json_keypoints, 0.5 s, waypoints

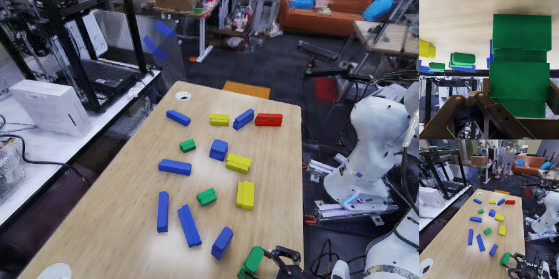R 358 344 82, 82 -40 -42, 44 90 0, 63. Camera 478 506 686, 8 -69 -72, -99 -16 5
{"arm": {"points": [260.1, 391.6, 132.0, 340.2, 306.6, 82.0, 376.5, 381.7, 82.0]}}

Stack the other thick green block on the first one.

{"arm": {"points": [262.1, 394.3, 114.1, 348.8, 326.5, 61.5, 368.2, 365.7, 61.1]}}
